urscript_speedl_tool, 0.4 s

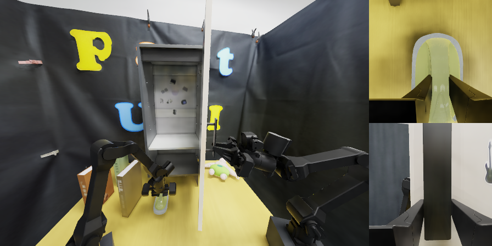R 111 167 357, -95 -27 14, 15 0 99, 28. L -143 563 535, -3 93 36, 100 2 5, 14. Camera 656, 0 22 98, 100 0 0

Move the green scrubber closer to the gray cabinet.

speedl(in_tool([0.000, 0.000, 0.000, 0.00, 0.00, 0.00]), a=5) # right
rq_move(184) # right
speedl(in_tool([0.013, 0.177, 0.020, -0.41, 0.07, 0.99]), a=5) # left
rq_move(255) # left
